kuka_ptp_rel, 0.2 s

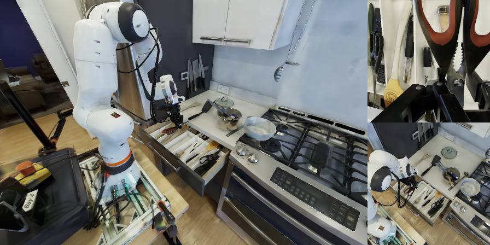R joints 19 16 3 -139 -32 140 46, 421 112 45, -3 -37 -93, -6 93 -37, 31. Camera -38 -511 634, 51 63 -58, 77 -64 -2

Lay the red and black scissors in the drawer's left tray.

PTP_REL {A1 1.20, A2 7.99, A3 -1.81, A4 3.07, A5 -3.31, A6 4.51, A7 3.86}
GRIP(0.4)
